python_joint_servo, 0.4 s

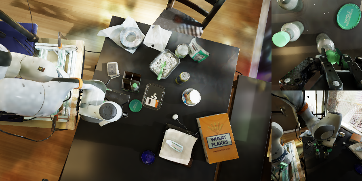R joints 82 -12 -109 -149 -25 151 95, 403 -173 156, 1 -1 -100, 99 -16 1, 25. Camera 511 -173 1207, -1 13 -99, 100 8 0
arm.servo_j([1.425, -0.214, -1.896, -2.601, -0.442, 2.640, 1.660])
arm.gripper.move(0.025)

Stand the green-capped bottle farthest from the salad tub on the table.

arm.servo_j([1.209, -0.182, -1.667, -2.612, -0.352, 2.606, 1.594])
arm.gripper.move(0.046)
